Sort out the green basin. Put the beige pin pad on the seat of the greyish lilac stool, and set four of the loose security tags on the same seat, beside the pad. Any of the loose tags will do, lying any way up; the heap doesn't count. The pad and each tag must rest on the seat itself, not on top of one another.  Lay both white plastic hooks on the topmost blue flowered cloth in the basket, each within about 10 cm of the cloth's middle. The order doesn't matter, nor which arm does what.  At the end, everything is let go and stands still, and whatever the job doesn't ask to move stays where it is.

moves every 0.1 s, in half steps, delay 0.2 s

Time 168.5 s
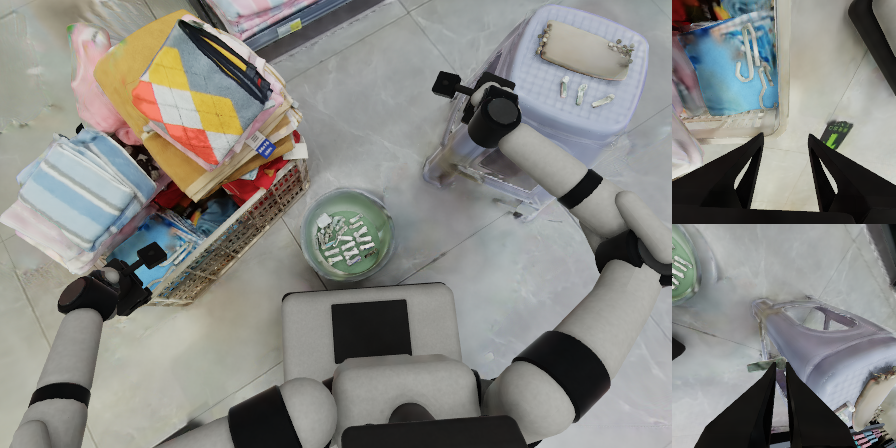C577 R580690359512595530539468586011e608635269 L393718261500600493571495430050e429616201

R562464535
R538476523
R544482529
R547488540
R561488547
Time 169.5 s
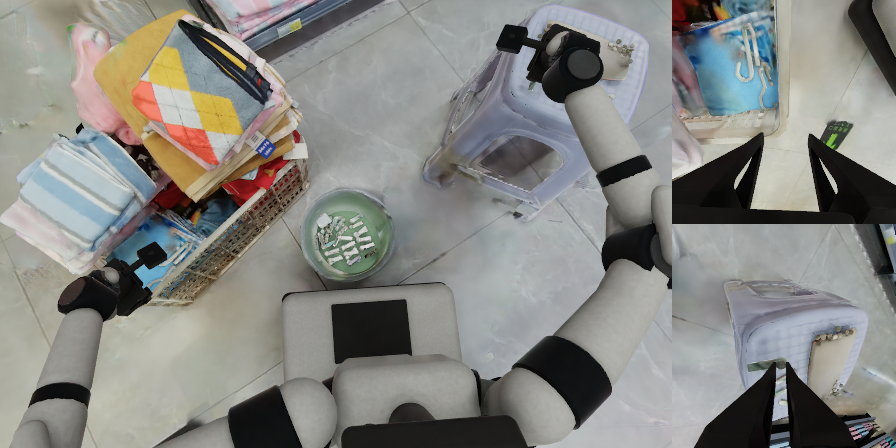C577 R606680376514594532538465585011e606632271 L393718261500600493571495430050e429616201

R514530521
R503542512
R502544506
R502530504
R500516504
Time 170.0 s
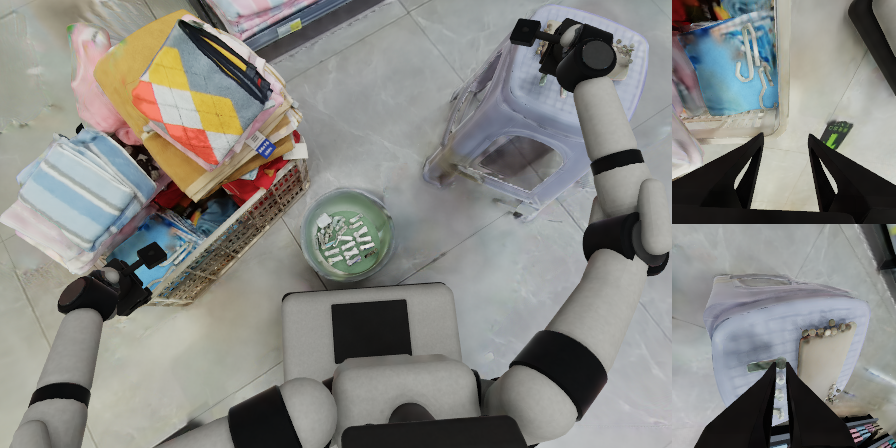C577 R612686380514594531539466586011e602636275 L393718261500600493571495430050e429616201

R500504504502500498514
R500504502502500498514
R500504502500500498509
hold
hold
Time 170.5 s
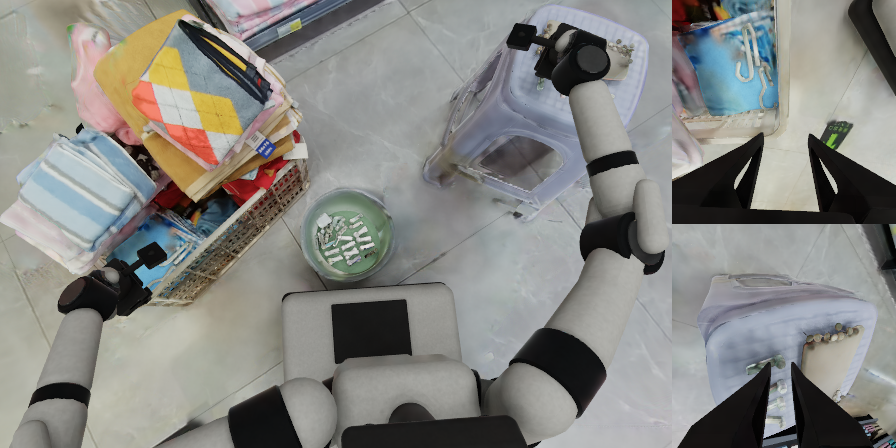C577 R612687381514594532538466586023e602637275 L393718261500600493571495430050e429616201

hold
R494476494
R489450487
R462430467502498500506
R446420448502500500506
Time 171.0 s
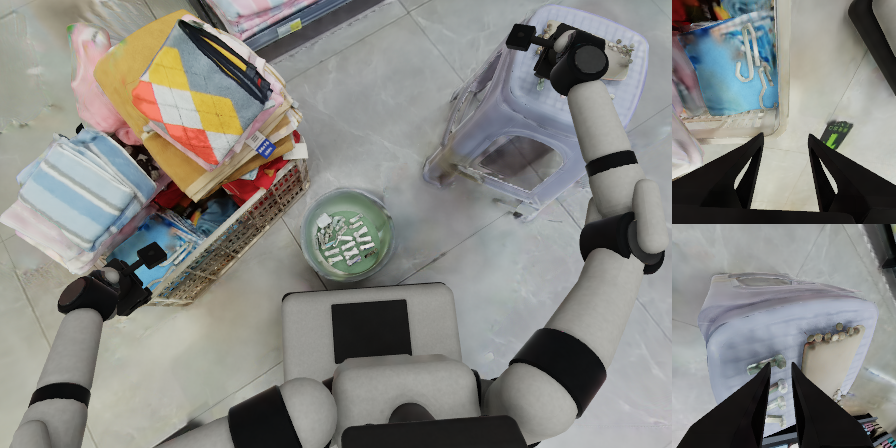C577 R611686379515594530538466586023e603635273 L393718261500600493571495430050e429616201

R444442442500498500509
R454458448502500500507
R460468451
R476480468
R472476470500500500506
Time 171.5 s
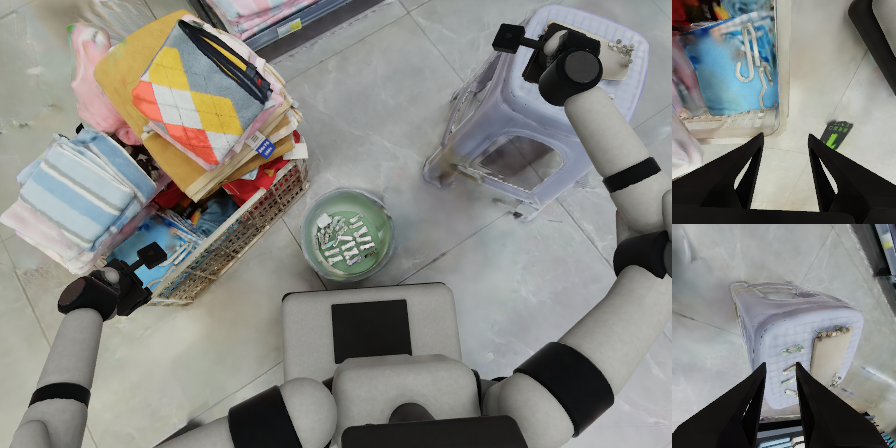C577 R597673367514594531538465586034e608627266 L393718261500600493571495430050e429616201

R465476457498502500506
R448468450
R464474469
R472478470500500500507
R475482464500502500507
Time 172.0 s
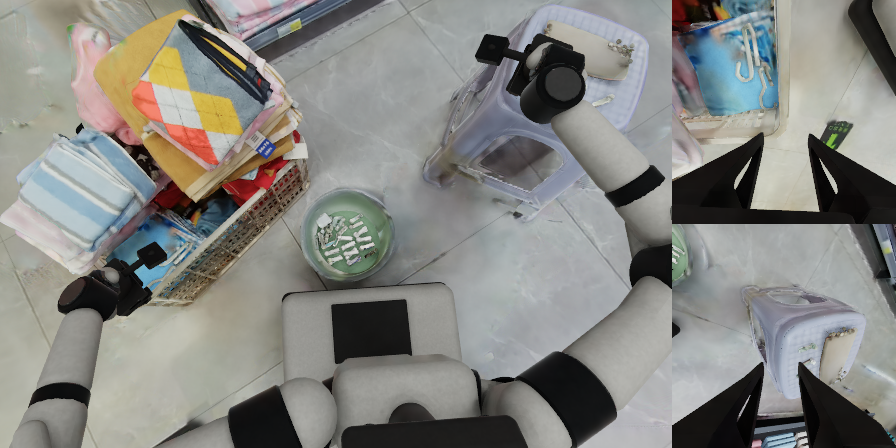C577 R587667358515593532538465586040e609621262 L393718261500600493571495430050e429616201

R463482463
R470480472
R482486477
R486490479
R487490483
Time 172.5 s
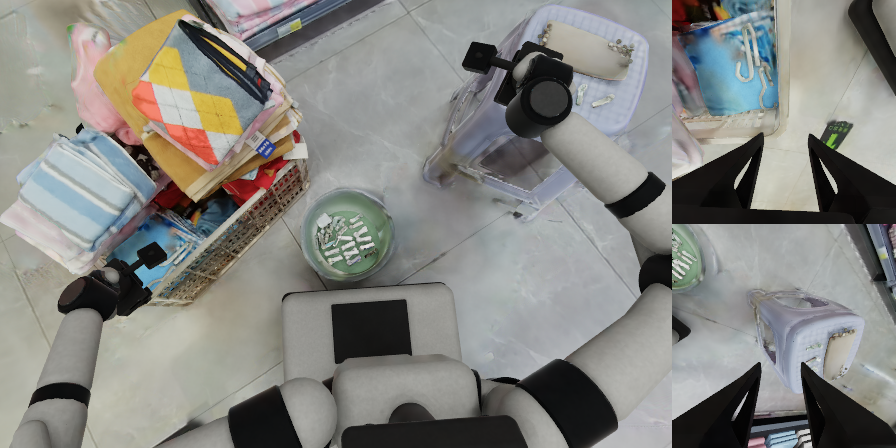C577 R581663351515593533538464585044e609619260 L393718261500600493571495430050e429616201

R487492485
R489494485
R487496485
R489496485
R491494487
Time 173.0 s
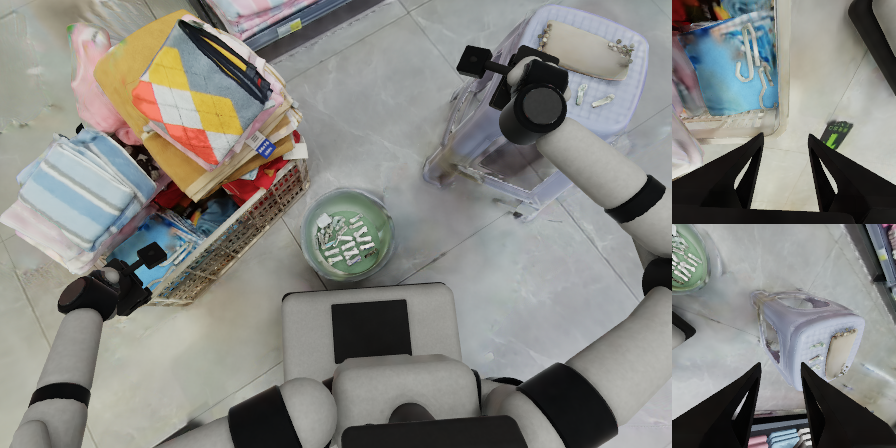C577 R578662349515593533538464585044e609617259 L393718261500600493571495430050e429616201

R493496489
R496498494
R498500494
R498500496
R498500496
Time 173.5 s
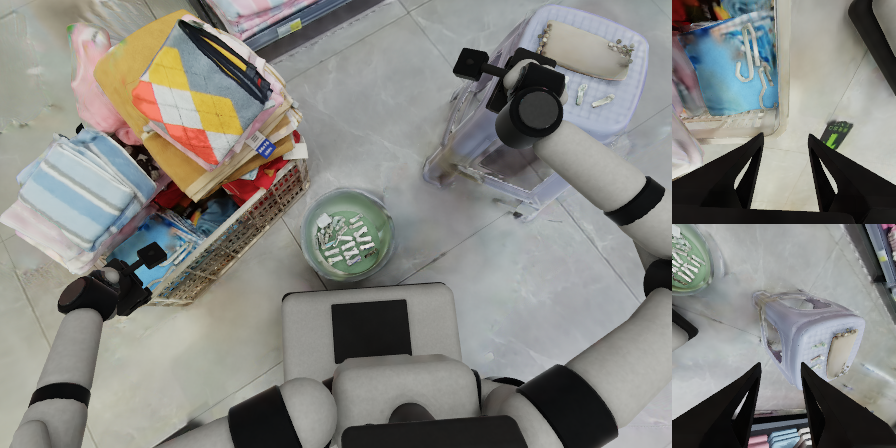C577 R577661347515593533538464585044e608616259 L393718261500600493571495430050e429616201

R498500496
hold
hold
hold
hold
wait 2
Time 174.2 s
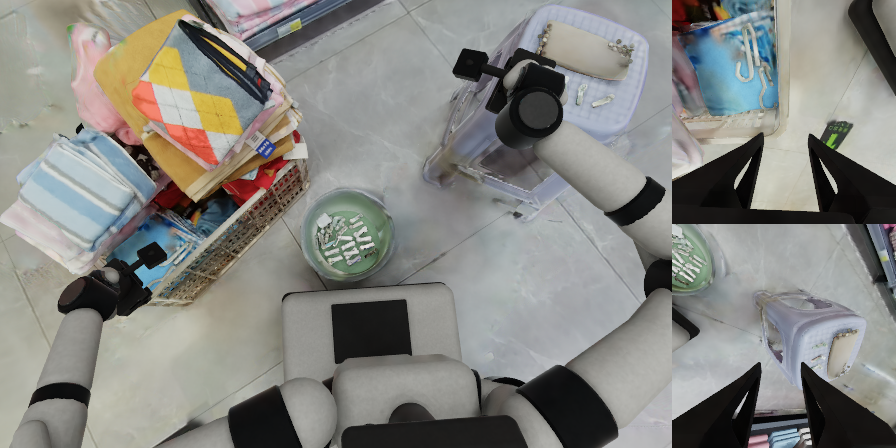C577 R576661347514594532538465585044e608616259 L393718261500600493571495430050e429616201

hold
hold
hold
hold
hold
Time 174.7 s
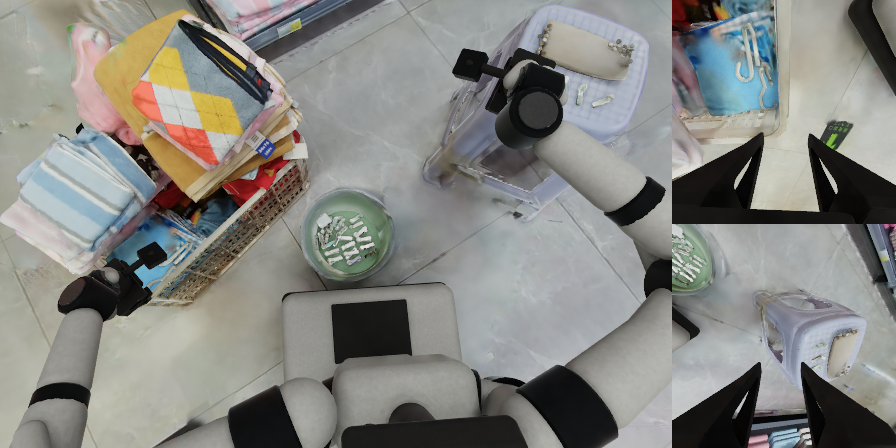C577 R576661347514594532538465585044e608616259 L393718261500600493571495430050e429616201

hold
hold
hold
hold
hold
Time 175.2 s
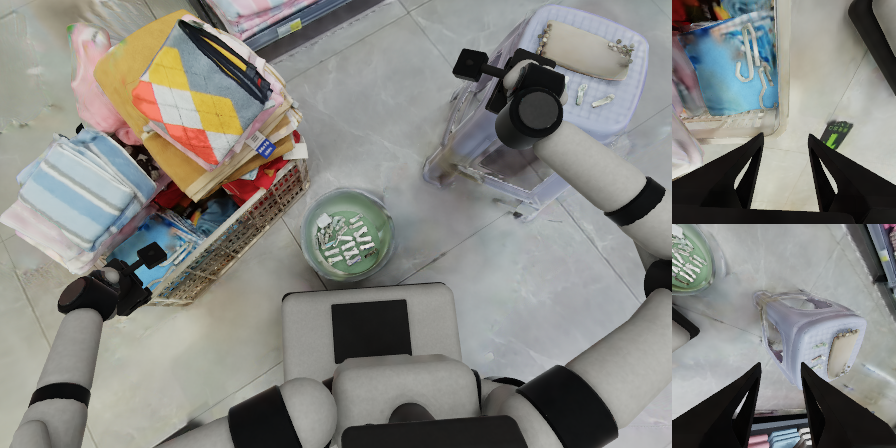C577 R576661347514594532538465585044e608616259 L393718261500600493571495430050e429616201

done
